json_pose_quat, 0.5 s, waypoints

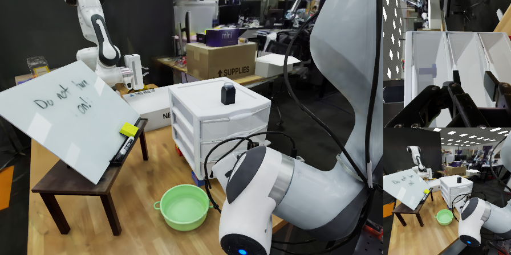R 451 35 211, 46 -87 -18, -11 15 -98, 38. Camera 204 510 594, 63 -60 -49, -70 -71 -4
{"arm": {"position": [0.451, 0.035, 0.211], "rotation": [0.147, -0.195, 0.743, -0.623], "gripper": 0.038}}

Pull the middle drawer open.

{"arm": {"position": [0.461, 0.043, 0.209], "rotation": [0.156, -0.182, 0.743, -0.625]}}
